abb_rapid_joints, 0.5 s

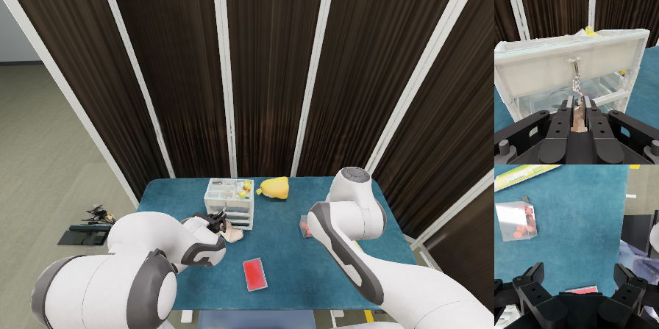R joints 6 -42 -5 -154 -3 113 48, 326 -245 308, 0 0 -100, -100 0 0, 85. L joints -38 -6 33 -157 -149 140 123, 492 149 184, 81 -42 -40, -46 -89 0, 11. Camera -62 26 1079, 70 0 -72, -1 -100 -2
T_ROB_R: MoveAbsJ [5.6,-41.5,-4.6,-154.1,-3.1,112.7,48.2], vmax, fine, tool0;
T_ROB_R: g_MoveTo 84.6;
T_ROB_L: MoveAbsJ [-38.0,-5.7,33.0,-156.7,-149.0,140.4,122.6], vmax, fine, tool0;
T_ROB_L: g_MoveTo 11.2;

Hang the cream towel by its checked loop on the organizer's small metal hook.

T_ROB_R: g_MoveTo 85.0;
T_ROB_L: MoveAbsJ [-38.4,-4.9,33.4,-156.3,-149.0,140.4,122.2], vmax, fine, tool0;
T_ROB_L: g_MoveTo 0.1;
